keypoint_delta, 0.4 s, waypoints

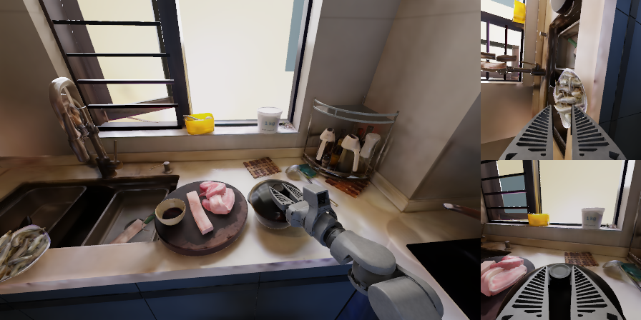R 135 447 508, -37 21 91, 93 0 38, 41. L -624 447 199, -10 46 88, 14 89 -44, 33. Base. Camera 580, 1 54 84, 100 -1 0

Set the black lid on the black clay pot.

R500500500488499495511499505 L500500500501504498499496502 B500500500
